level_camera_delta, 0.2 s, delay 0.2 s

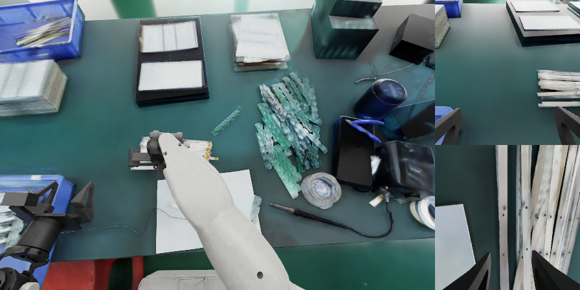R -135 577 210, -18 96 20, -3 -20 98, 39. L -347 490 117, 3 35 94, 100 -3 -2, 89. Camera 624, 0 91 42, 100 0 0

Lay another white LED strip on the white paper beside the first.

R501512498500502500481 L498502500
